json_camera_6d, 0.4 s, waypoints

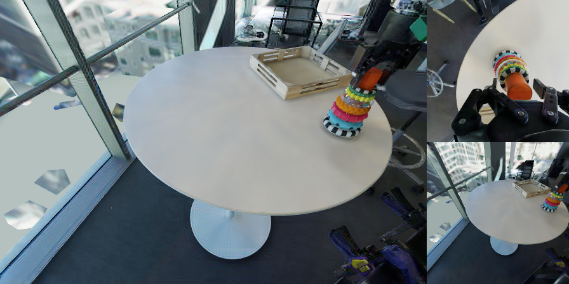R 404 -154 540, 0 69 73, -99 11 -10, 75. Camera 443, 1 -69 -73
{"arm": {"position": [0.404, -0.154, 0.540], "rotation": [0.150, 0.718, -0.680, -0.989, 0.108, -0.104], "gripper": 0.075}}

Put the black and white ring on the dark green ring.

{"arm": {"position": [0.405, -0.174, 0.518], "rotation": [0.151, 0.714, -0.684, -0.989, 0.109, -0.105], "gripper": 0.080}}
